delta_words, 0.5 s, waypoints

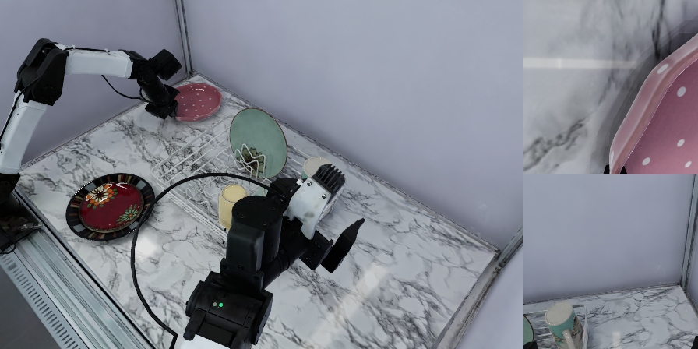R 103 483 388, 67 14 73, 71 16 -69, 93. L -283 840 1038, 21 93 29, 52 -36 78, 3. Camera 865, 0 73 68, 100 0 0

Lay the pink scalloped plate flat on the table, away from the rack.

L left 2 down 2 near 3 tipnear 1 tipleft 1 close 3
